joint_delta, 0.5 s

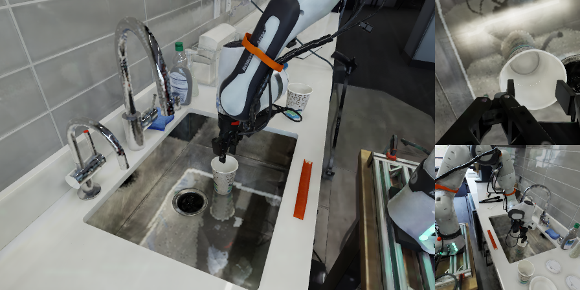R joints 3 29 -9 -133 15 163 -4, 500 -75 152, 0 0 -100, 27 96 0, 52. Camera 307 547 693, 27 -74 -61, -93 -38 4

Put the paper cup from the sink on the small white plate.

R495524507515508508497499
